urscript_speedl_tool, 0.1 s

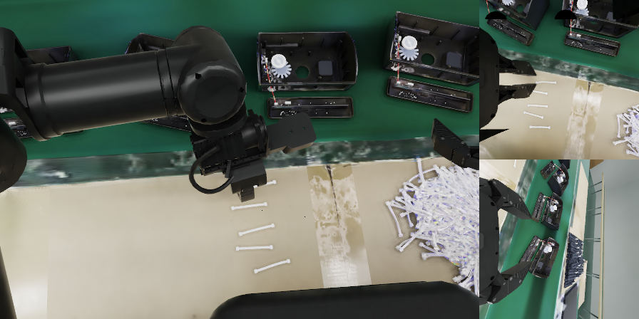R 372 632 255, -27 58 77, 94 0 33, 108. L 3 732 148, -1 100 0, 28 0 -96, 22. Camera 778, 0 97 25, 100 0 0

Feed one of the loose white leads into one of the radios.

speedl(in_tool([0.000, 0.000, 0.000, 0.00, 0.00, 0.00]), a=5) # right
rq_move(0) # right
speedl(in_tool([0.002, 0.013, 0.022, 0.01, -0.01, -0.09]), a=5) # left
rq_move(205) # left
